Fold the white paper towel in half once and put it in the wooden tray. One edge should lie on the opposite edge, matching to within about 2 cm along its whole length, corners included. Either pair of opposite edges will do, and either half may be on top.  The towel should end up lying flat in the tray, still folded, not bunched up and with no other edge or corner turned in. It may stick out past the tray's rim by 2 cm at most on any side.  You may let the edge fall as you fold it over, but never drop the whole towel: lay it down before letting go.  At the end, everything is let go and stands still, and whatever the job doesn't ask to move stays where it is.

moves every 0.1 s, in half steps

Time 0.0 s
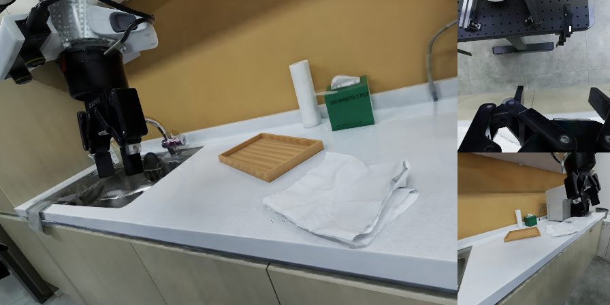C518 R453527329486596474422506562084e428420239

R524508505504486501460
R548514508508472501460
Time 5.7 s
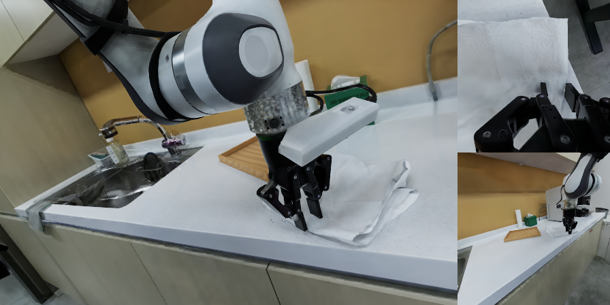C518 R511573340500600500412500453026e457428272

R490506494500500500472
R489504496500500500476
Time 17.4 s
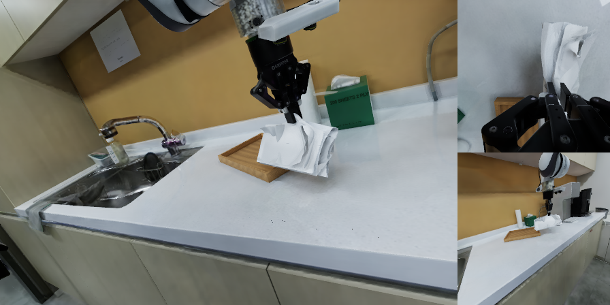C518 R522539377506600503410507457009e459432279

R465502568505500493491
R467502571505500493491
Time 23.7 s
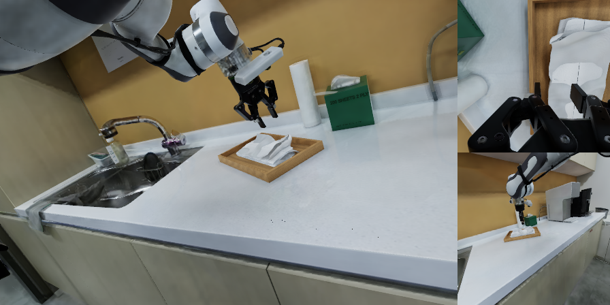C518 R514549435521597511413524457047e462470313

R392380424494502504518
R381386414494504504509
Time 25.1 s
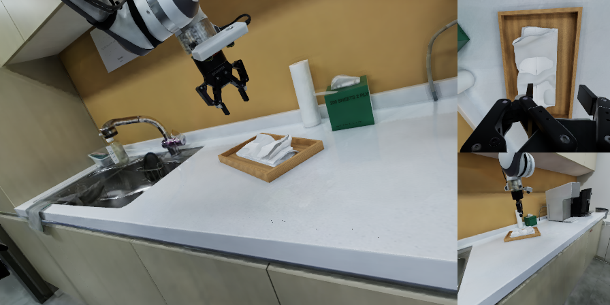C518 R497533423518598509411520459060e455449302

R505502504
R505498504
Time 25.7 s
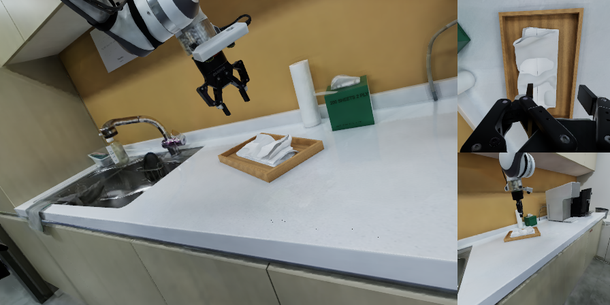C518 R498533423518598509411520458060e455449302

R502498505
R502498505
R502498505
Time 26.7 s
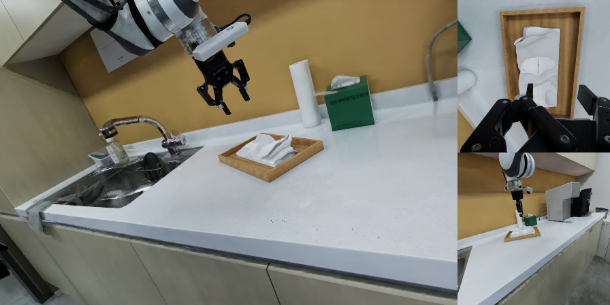C518 R498533424519598509411521458060e455449302

hold
hold
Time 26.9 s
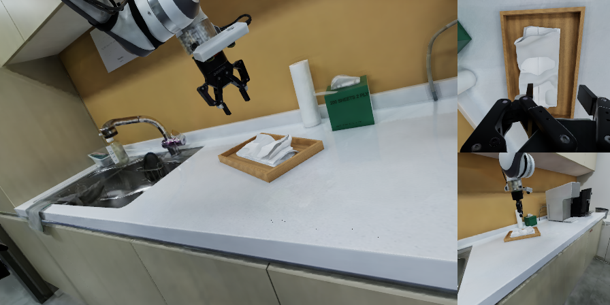C518 R498533424519598509411521458060e455449303

hold
hold
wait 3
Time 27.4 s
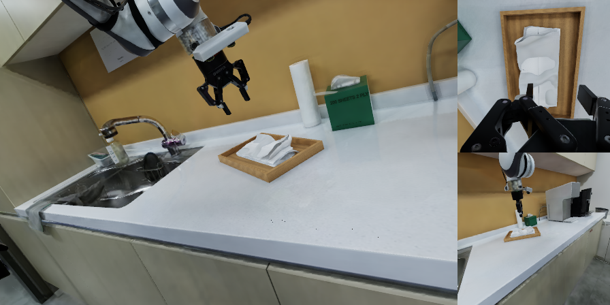C518 R498533424519598509411521458060e455449303

hold
hold
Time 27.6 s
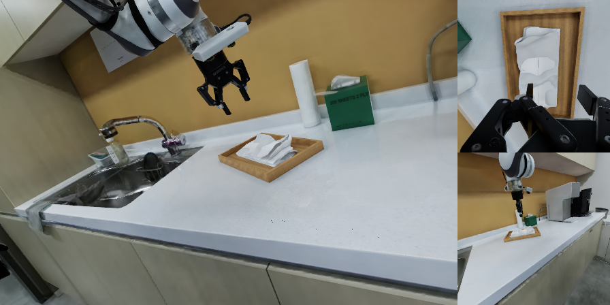C518 R498533424519598509411521458060e455449303

hold
hold
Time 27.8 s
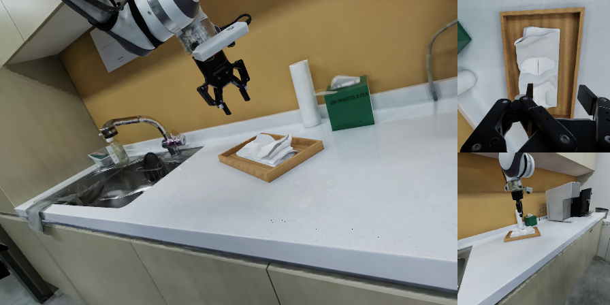C518 R498533424519598509411521458060e455449303

hold
hold
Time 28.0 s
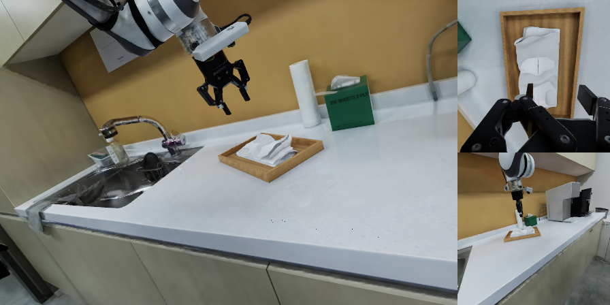C518 R498533424519598509411521458060e455449303

hold
hold
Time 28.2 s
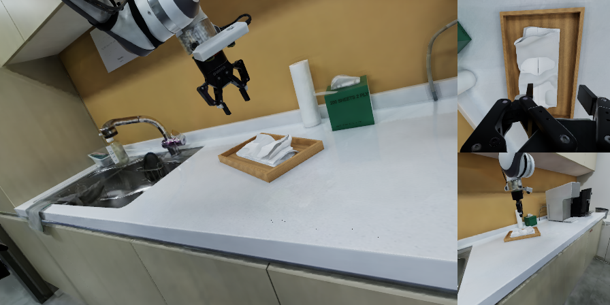C518 R498533424519598509411521458060e455449303

done
